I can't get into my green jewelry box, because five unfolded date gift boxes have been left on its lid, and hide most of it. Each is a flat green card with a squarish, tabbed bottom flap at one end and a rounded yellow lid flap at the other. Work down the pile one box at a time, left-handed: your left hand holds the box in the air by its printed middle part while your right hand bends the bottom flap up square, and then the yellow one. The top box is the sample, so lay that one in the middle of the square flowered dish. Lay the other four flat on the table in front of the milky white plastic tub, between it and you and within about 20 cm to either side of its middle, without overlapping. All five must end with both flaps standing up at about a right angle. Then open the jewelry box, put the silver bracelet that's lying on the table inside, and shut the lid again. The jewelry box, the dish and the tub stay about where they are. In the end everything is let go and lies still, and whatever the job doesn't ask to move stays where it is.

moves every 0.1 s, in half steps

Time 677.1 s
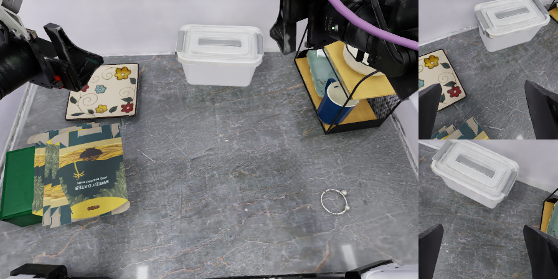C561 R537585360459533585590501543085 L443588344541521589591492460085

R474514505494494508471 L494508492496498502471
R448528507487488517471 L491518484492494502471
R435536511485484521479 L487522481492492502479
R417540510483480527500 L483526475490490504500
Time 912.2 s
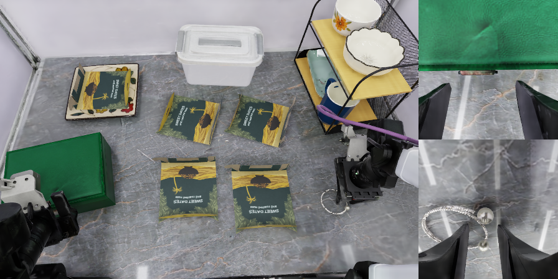C561 R585675305496598519600504497032 L415659291479562575597502526066

R502500500498500498468 L496502502500502500492
R502500502498500498468 L492502508502504500491
R498500502500500500481 L494502508502504500493
R496500502 L495500512502508502500
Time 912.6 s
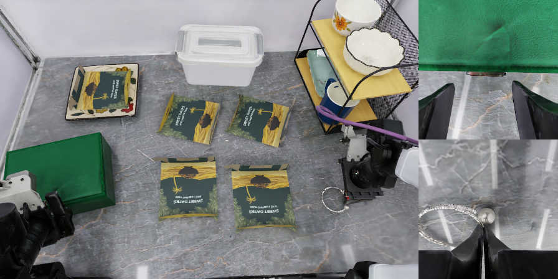C561 R586675305498598518600502496003 L413659291476562574596502529058

R496500502 L501496518504514502500
R496500502 L501496516504514502500
R496500502 L501496514504510500500
R496500502 L506496510504510500500
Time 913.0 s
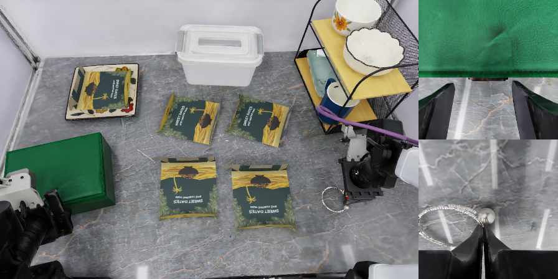C561 R586675305498598518600502496003 L412659292477562575596502527058

R496500502 L508496510504510500500
R496500502 L506496508504508500500
R496500502 L506498506504506500500
L504498504
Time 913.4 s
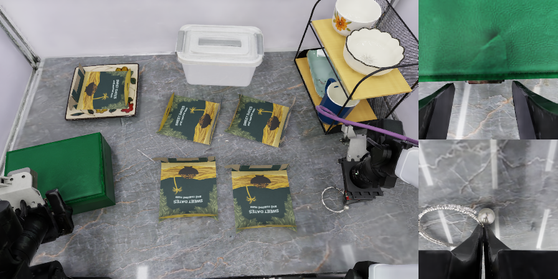C561 R586675305498598518600502496003 L413659293479562576597502525058

L502498502
L502496502
L500496502
hold
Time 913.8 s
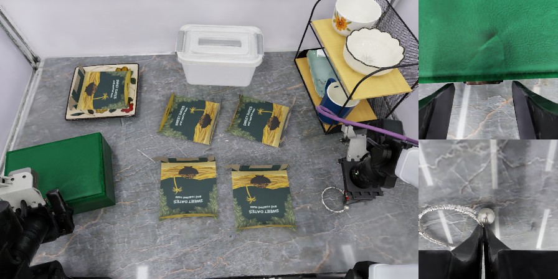C561 R586675305498598518600502496003 L413659293480561577597502524058

hold
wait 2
R498474502500496502498
R496446502502494502498
R492420504506482502498
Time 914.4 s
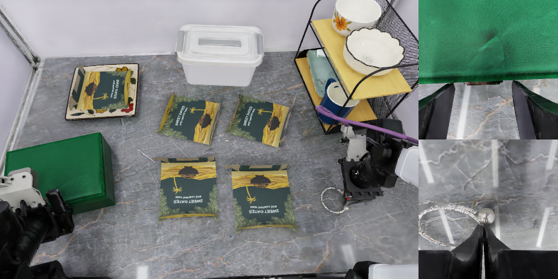C561 R585674305497598517600503497003 L413659293480561577597502524058

R490396510514470501498
R477398515520458499498
R465414514520448497498
R449440516518442495498
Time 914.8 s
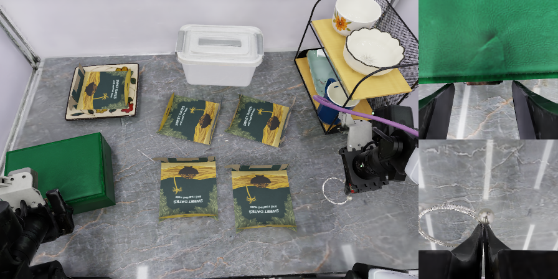C561 R581662308494596526599503514003 L413659293480561577597502524058

R441456521518442493498
R437460527522442493498
R434458533526444493498
R434456535530446495498
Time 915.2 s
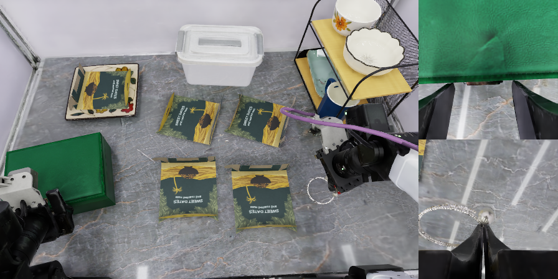C561 R571660309489595528592500539003 L413659293480561577597502524058

R430454537534446498498
R426454534534448498498
R422454530536448500498
R419454524536448500498
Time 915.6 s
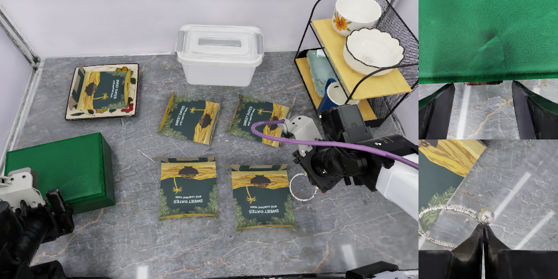C561 R557656312479592535577493564003 L413659293480561577597502524058

R421454520536448502498
R419454512536448502498
R420456506534448502498
R418456498534448504498
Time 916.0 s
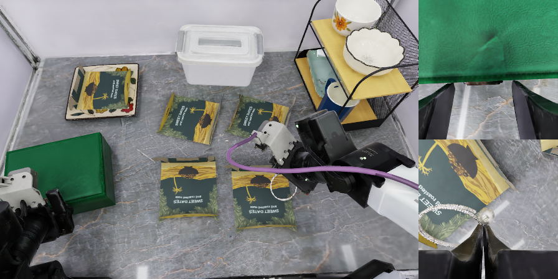C561 R545652312469587539560486579003 L413659293480561577597502524058

R418456494534450506498
R446464501528464505498
R444462497528464505498
R438460493530462507498
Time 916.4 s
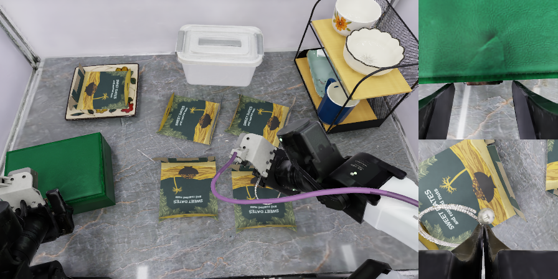C561 R533649310458582539541479589003 L413659293480561577597502524058

R448464493526468507498
R438460497528464507498
R432458507530462509498
R445464511528468509498
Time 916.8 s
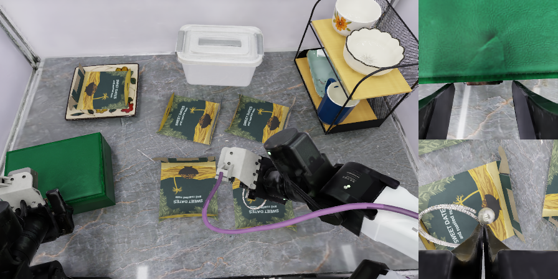C561 R524646307450578537525473593003 L413659293480561577597502524058

R429464519530464509498
R422466530529462511498
R432470531526466509498
R418462532529462511498
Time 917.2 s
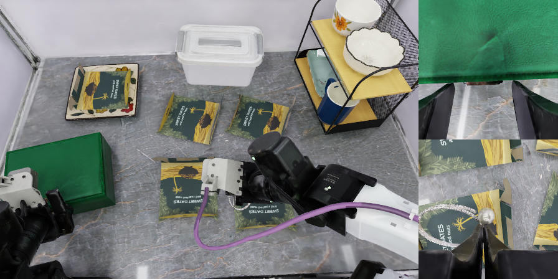C561 R516648307444576533511468594003 L413659293480561577597502524058

R406448535535458518498
R414444534533464518498
R404440533535460520498
R400438533537458522498
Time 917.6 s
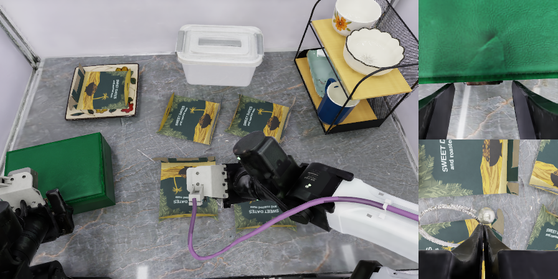C561 R507648309438573529498462592003 L413659293480561577597502524058

R410438530535464520498
R405440525537462522498
R401438523539460522498
R413438524535466522498
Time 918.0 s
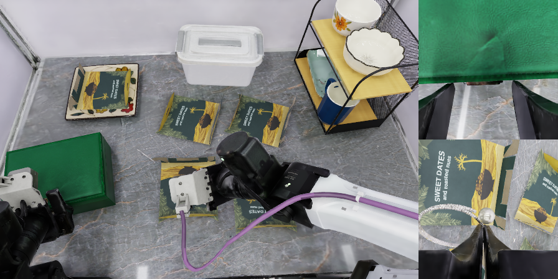C561 R495648310430567523483452586003 L413659293480561577597502524058

R405438521537462522498
R401436517541460524498
R413436516535466524498
R405436509537462526498
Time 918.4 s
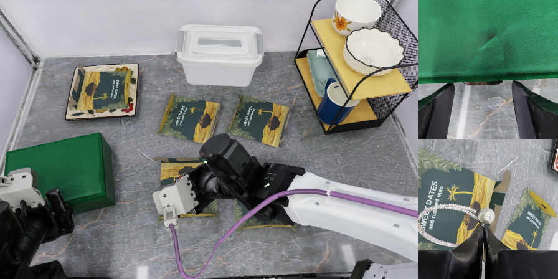C561 R484648310424563517471444578003 L413659293480561577597502524058

R402434507541460526498
R415434512537468526498
R408436504539464526498
R406436499541462528498
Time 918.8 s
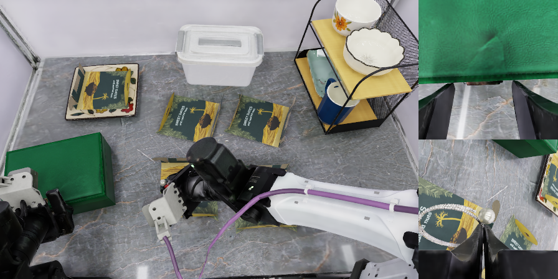C561 R474647308419557511463435567003 L413659293480561577597502524058

R392434493546456532498
R387438484548452532498
R414434492541464530498
R420430494539468532498
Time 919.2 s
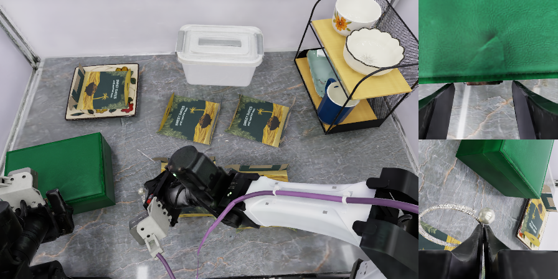C561 R462649305414551502456425550003 L413659293480561577597502524058

R428426495539470532498
R426430490537470532498
R440436493531476526498
R448438495529480525498
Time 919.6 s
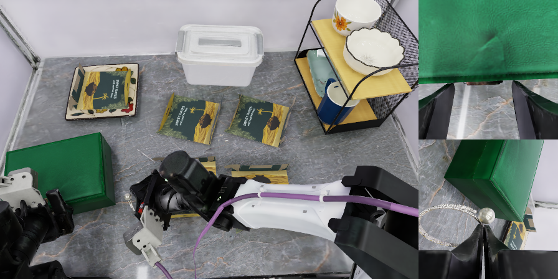C561 R455648302411546496456418537003 L413659293480561577597502524058

R454436498527482525498
R456438498525484525498
R458442498523484523498
R460440500523486521498
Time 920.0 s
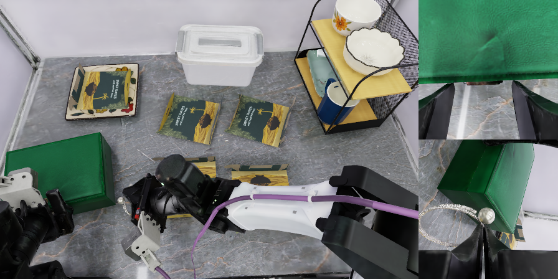C561 R451648300410543493457415530003 L413659293480561577597502524058

R462440500523486521498
R462440500523488521498
R464444500521488521498
R470446505517490519498
